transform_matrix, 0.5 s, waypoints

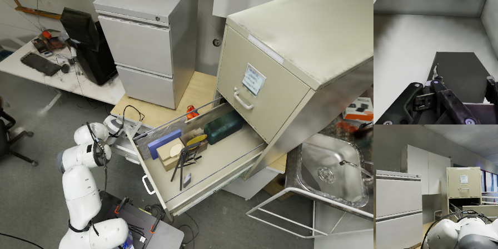R 561 142 -94, 4 -85 -53, -100 -5 1, 53. Camera 109 -350 1113, 51 24 -83, 42 -91 0
matrix: 0.037 -0.999 0.038 0.561 -0.527 -0.051 -0.848 0.142 0.849 0.011 -0.528 -0.094; gripper: 0.053

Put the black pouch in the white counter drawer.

matrix: 0.026 -0.999 0.045 0.563 -0.528 -0.052 -0.848 0.142 0.849 -0.001 -0.528 -0.102; gripper: 0.074
